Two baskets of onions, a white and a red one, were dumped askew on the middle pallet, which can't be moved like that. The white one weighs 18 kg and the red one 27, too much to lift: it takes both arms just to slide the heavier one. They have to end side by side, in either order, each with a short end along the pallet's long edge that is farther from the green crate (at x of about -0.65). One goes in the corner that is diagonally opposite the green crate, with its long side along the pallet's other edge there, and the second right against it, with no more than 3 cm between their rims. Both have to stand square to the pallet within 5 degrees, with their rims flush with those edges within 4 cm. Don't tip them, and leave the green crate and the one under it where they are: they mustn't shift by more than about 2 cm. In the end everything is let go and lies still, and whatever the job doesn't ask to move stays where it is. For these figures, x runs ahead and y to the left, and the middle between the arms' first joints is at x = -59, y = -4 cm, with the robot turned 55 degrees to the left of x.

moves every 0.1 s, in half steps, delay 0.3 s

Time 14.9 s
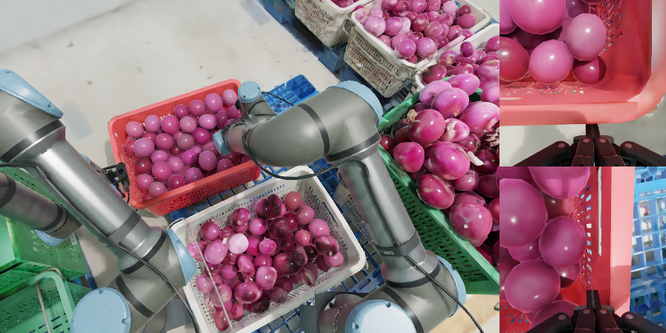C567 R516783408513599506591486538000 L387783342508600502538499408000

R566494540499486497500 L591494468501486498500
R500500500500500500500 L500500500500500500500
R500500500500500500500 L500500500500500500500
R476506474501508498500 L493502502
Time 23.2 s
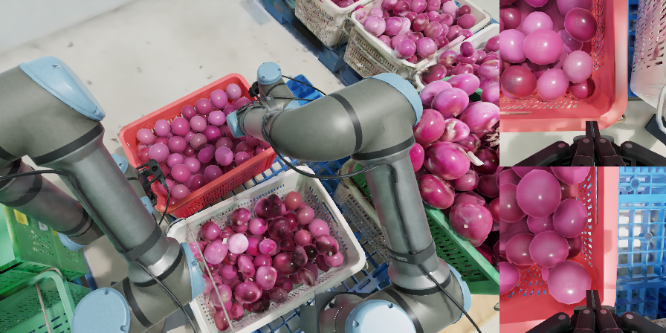C567 R532764408513599507584485553001 L428765336512599508553500415000

R551500400502506494500 L657500509508504484500
R550498401503504497500 L655502510508504484500
R551500400503504497500 L657502510508504484500
R551498400501504496500 L654502512508504484500
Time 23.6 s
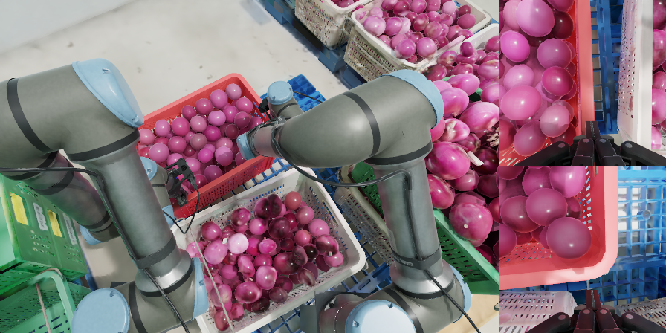C567 R541764392515599508585483550001 L453764339521597513551500414000

R551500400502504494500 L657502510508504484500
R553498400501504496500 L654502512508504484500
R552500402503504497500 L657502510509504482500
R553500400501506496500 L655500510509506482500
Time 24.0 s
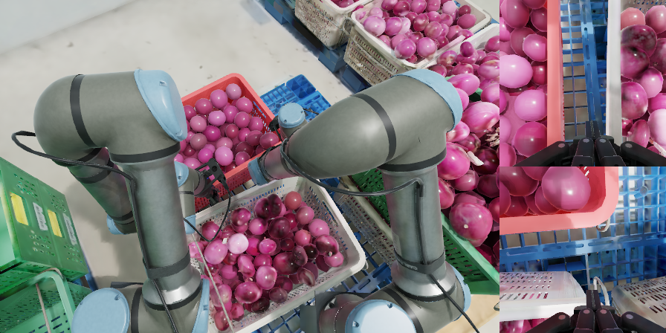C567 R551764372518598509586480547001 L484764341532593518549500413000

R547500411501504496500 L641502507506504483500
R541500419501504496500 L626502507505504487500
R528500444 L588504506504502491500
R520500458 L561502504504502495500
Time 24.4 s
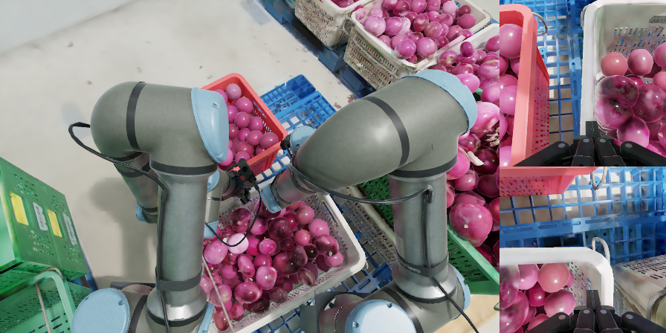C567 R561764354521597510587477544001 L512764343543587522546500411000

R509500482 L526502499
R505500491 L511502498
hold
hold
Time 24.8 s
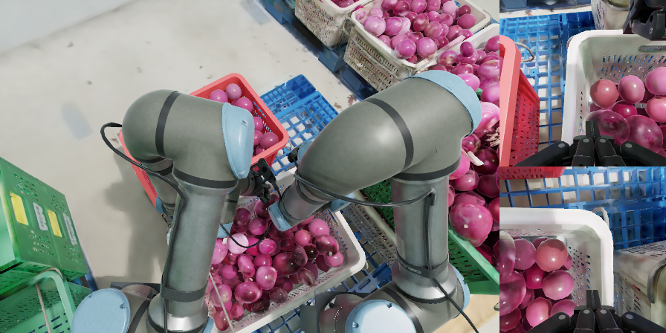C567 R564764347521597510587476544001 L524764344547585524545500411000

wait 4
R503528497501502498500 L499526497
R504554495 L498550493498502499500
R506576496 L498572495
R503578499 L498574499
R506564502 L498560506
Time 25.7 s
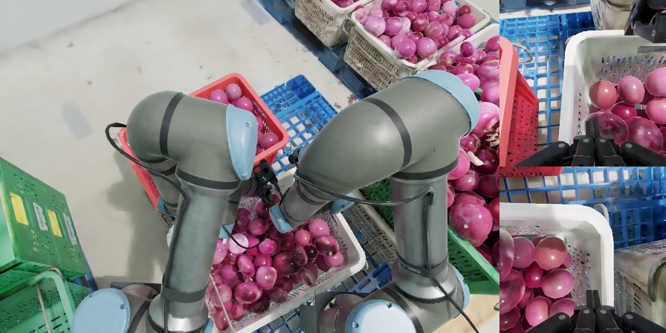C567 R565768346522597510587475543001 L525768344547585524545500411000

R508548501 L497544507
R515522506 L494520515
R519510507 L493510519
R519500507 L493498519
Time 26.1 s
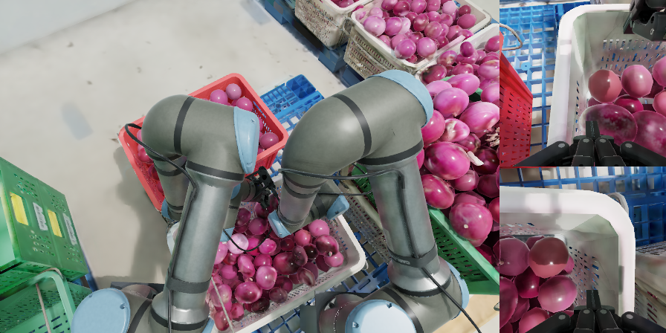C567 R566779346522597510587475543001 L524779344547585523544499410000

R514498503 L494494517
R506498500 L496494511
R504498501 L496494511
R504498501 L498494512
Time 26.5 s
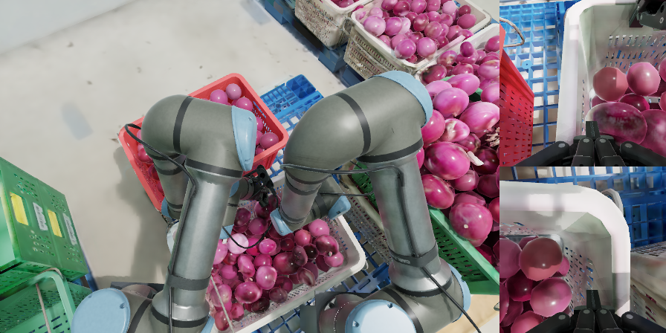C567 R568781347522597510587475543000 L523781346547585522544499410000

R504498501 L498494512
R504498501 L498494512
R504500501 L498494512
R504500501 L498494512
R504500501 L498494512
R504500501 L498494512
R504500501 L498494512
R504500501 L498494512
R504500501 L498494512
R504500501 L498494512
R503500503 L498496510
R503500503 L500498506
R502498533503498499500 L496496533504496500500
R502496563503494499500 L492494559503494499500
R500500500500500500500 L500500500500500500500
R500500500 L500500500
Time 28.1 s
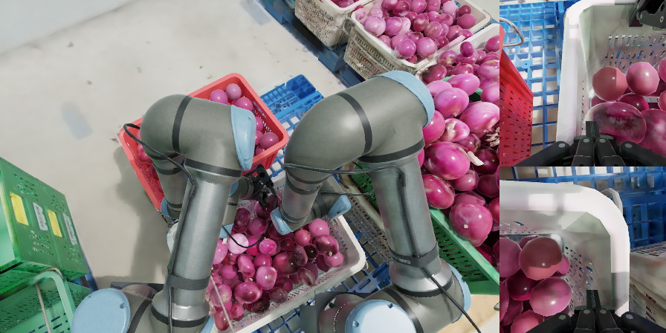C567 R568781347522597510587476543000 L523781346548585522544498410000

R501500513 L499498504
R499500504 L502498490
hold
hold
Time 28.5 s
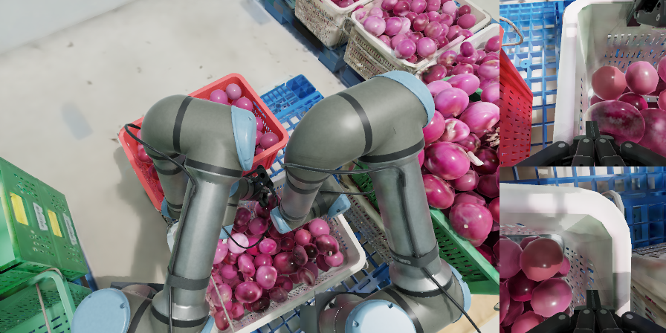C567 R568781348522597510587476544001 L523781345548585522544498410000

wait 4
R501500496 L502498507
R503500493502500501500 L501496513502502501500
R506498496 L499494519
R506498500 L497490518
R502496533500496500500 L494490538502496501500
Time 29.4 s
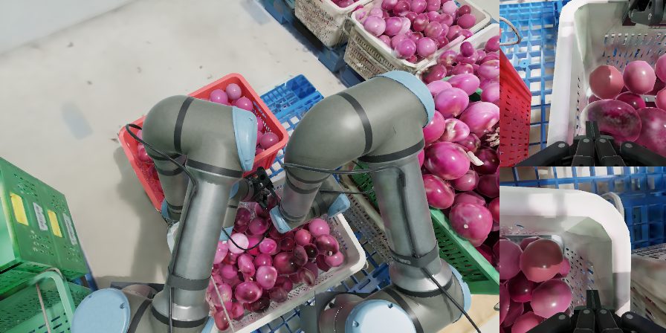C567 R568780348522597510587476543001 L524781345548585522544498410000

R500496562501494498500 L495490558502492501500
R500500500500500500500 L500500500500500500500
R500500500 L500500500
R509500486
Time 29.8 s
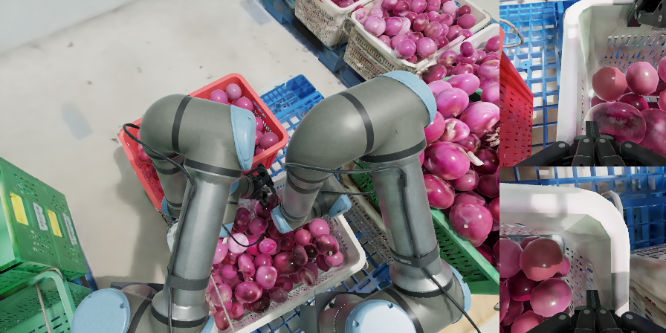C567 R568780347521597510587477544000 L523781346547586521543498410000

R499500491 L500502496
hold
hold
hold
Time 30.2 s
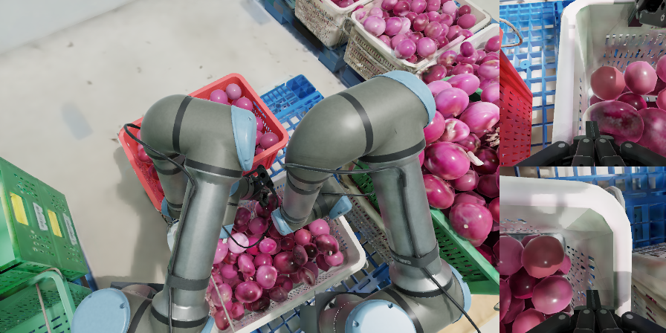C567 R568780347521597510587477544001 L524781346547585521543498410000

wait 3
R500500504 L500494506
R503502508501502498500 L499490515503498499500
R501500537501498498500 L496488539503494499500
R502498563501496498500 L494490562503492499500
R497496582500492500500 L490492577502490501500
R500500500500500500500 L500500500500500500500
R500500500 L500500500
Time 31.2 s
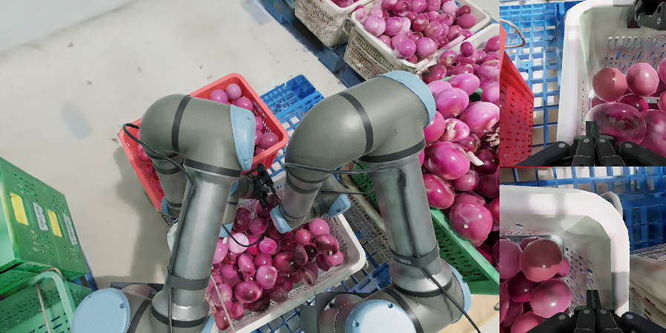C567 R568780350521597510586477545000 L524780347548585522544498410000

R502500494 L500492496
R501500487 L494494493
hold
hold
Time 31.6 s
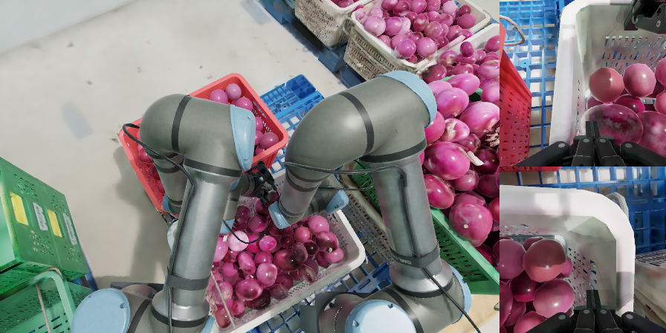C567 R567781350520597510586477546001 L524781348548585521545496411000

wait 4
R504500501501502498500 L499498504502498501500
R509500504503504497500 L497496507504498500500
R509500505 L496496511
R507500505 L496498509
R504496536500496500500 L495496536500496500500
R502494567500492500500 L493492564502492501500
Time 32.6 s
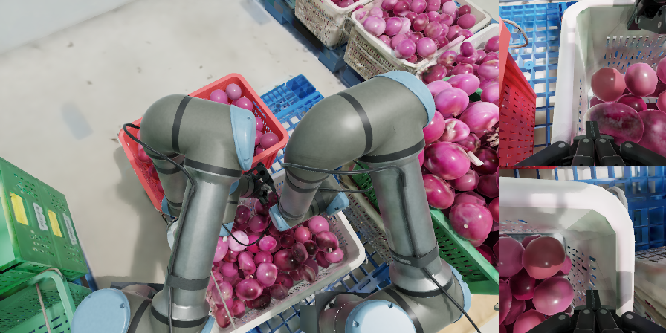C567 R568781350522597511586476544001 L523780348547585523545499411000

R497494593500490500500 L492490583502488501500
R500500500500500500500 L500500500500500500500
R500500500500500500500 L500500500500500500500
R507502449 L500492489
